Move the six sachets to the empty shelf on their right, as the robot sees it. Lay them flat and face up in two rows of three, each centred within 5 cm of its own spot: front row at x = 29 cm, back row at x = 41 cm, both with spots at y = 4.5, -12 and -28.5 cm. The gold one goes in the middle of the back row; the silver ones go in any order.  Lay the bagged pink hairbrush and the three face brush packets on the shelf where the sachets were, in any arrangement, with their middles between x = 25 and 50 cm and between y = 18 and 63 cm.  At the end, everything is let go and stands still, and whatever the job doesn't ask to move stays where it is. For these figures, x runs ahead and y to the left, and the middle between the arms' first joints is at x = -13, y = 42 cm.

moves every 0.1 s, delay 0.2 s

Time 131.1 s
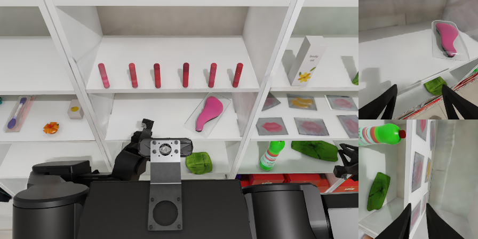C550 R629665362479538590492408537021e627580289 L479667371540541582591494458065e394667337

L434497495503500505500
L434498496502499505500
L431498499502497506500
L432498502502497507500
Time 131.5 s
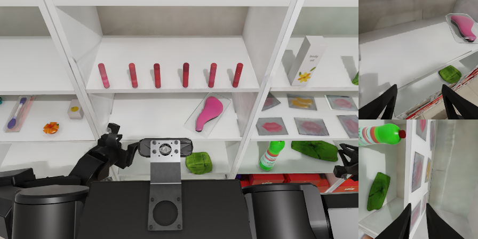C550 R629665362479538590492408537021e627580289 L454667367540541582589501455065e365647316

L429500505502496507500
L424503509501494508500
L421505512499492508500
L422505514498491506500
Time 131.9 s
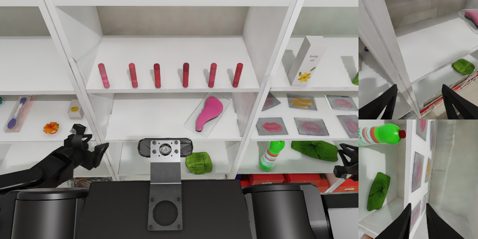C550 R629665362479538590492408537021e627580289 L430665366538541583589507456065e352616293

L422503518497489505500
L421501521496487505500
L424496529497484503500
L425495533496482500500
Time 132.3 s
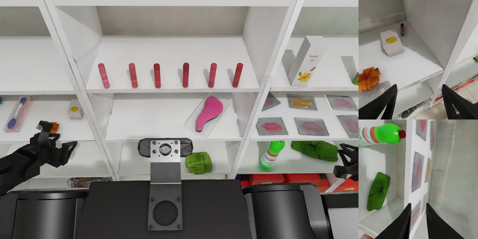C550 R629665362479538590492408537021e627580289 L403667368528548583593508464065e353595282

L430494537496482499500
L431494539496480499500
L439494545497481497500
L446496547497483496500
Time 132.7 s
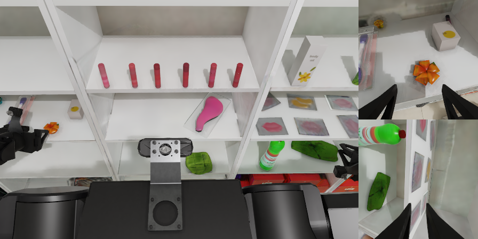C550 R629665362479538590492408537021e627580289 L375666378508556583599505487065e354593279

L461497552499488497500
L474498552500493498500
L488500540501497499500
L492500527
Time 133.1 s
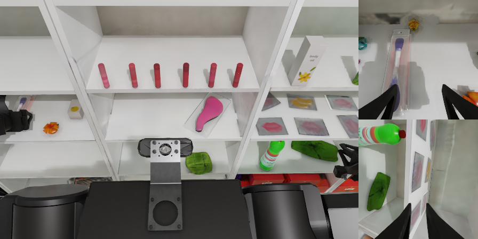C550 R629665362479538590492408537021e627580289 L358666394495561579600502505065e352604285

L493499512
L494497507
L499499504
L500499504
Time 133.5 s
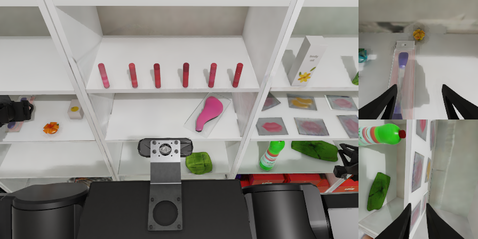C550 R629665362479538590492408537021e627580289 L355666402494561579600501507065e351612291

L500499503
L500500503
hold
hold
hold
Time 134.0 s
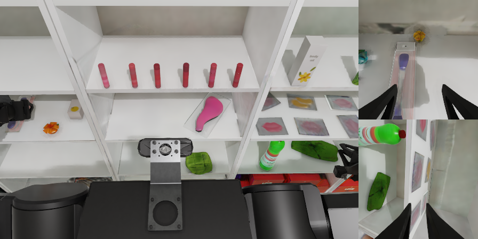C550 R629665362479538590492408537021e627580289 L355666403494561579600501507065e351613291

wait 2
L499503500
L500506500
L500507499
L501510498
L500513497
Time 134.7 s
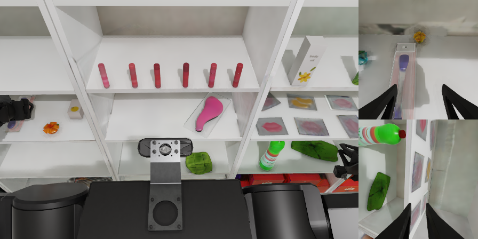C550 R629665362479538590492408537021e627580289 L355666403494560580600501507065e351613291

L500513497
L500515497
L500516497
L500516496497500500500
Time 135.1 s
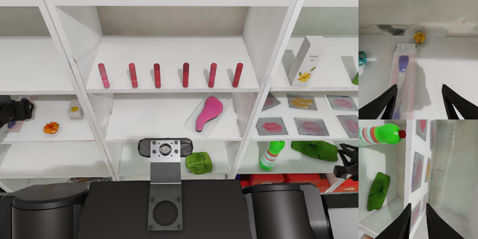C550 R629665362479538590492408537021e627580289 L355666404494559581600501507065e351614292

L500517495497500500500
L501516496
L500517495
L501517496
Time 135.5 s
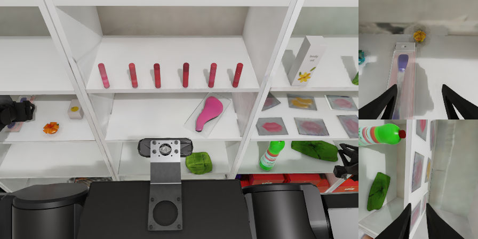C550 R629665362479538590492408537021e627580289 L355668404494559581600501507065e351614292

L500517496
L501516495
L501516494496500500500
L501516494496500500500
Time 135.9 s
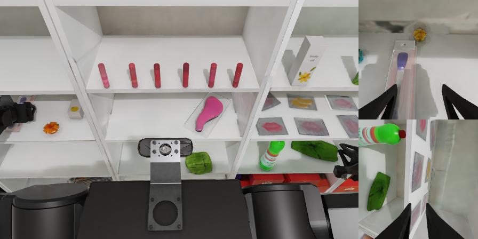C550 R629665362479538590492408537021e627580289 L355670404493558581600501508065e352615293

L502515494496500500500
L502515494496500499500
L502515494497501499500
L500500500500500500500
L500500500
L501500500
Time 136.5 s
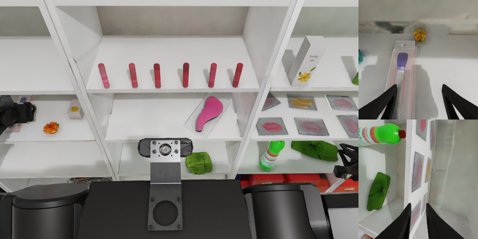C550 R629665362479538590492408537021e627580289 L355670404494557582600501507065e352615293

L502499500
L502498500
L502497500
L502497501
L501497501
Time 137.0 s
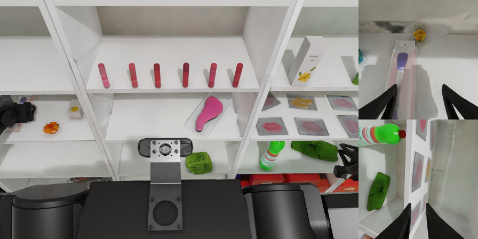C550 R629665362479538590492408537021e627580289 L355670404494558581600501507065e352615293

L501495501
L502492501
L502486501499501499500
L501481501
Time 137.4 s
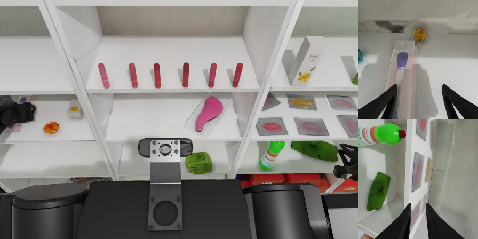C550 R629665362479538590492408537021e627580289 L355670404494558581600501507065e352615293

L499479502
L499480502502500500500
L499482502
L499483502
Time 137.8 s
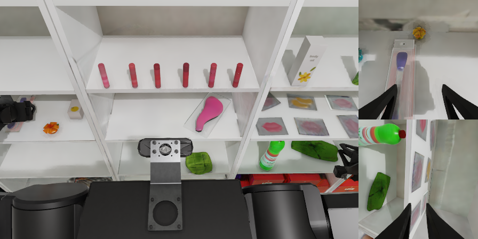C550 R629665362479538590492408537021e627580289 L355669404494562578600500507065e352615293

L496485501
L493486501
L483487500
L475488499
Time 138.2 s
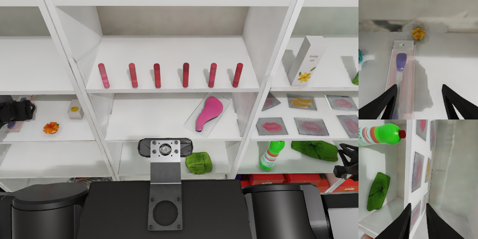C550 R629665362479538590492408537021e627580289 L355668404495562578600500506065e352614293

L472488498502497501500
L476489498502497501500
L487494499
L492498500
